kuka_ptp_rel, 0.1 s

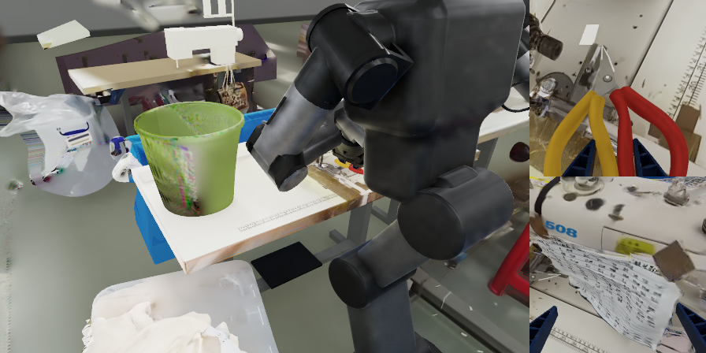R joints 35 -27 -53 -124 84 -72 39, 236 -412 220, 74 31 -60, 37 -93 -2, 101. L joints -34 18 -72 -115 3 71 69, 260 -127 70, 43 -49 -76, -88 -42 -22, 28. Camera -433 668 620, 72 -48 -50, -56 -83 0

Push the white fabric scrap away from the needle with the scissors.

L: PTP_REL {A1 -0.97, A2 -2.07, A3 -0.19, A4 1.60, A5 -0.46, A6 2.50, A7 0.10}
L: GRIP(0.0)
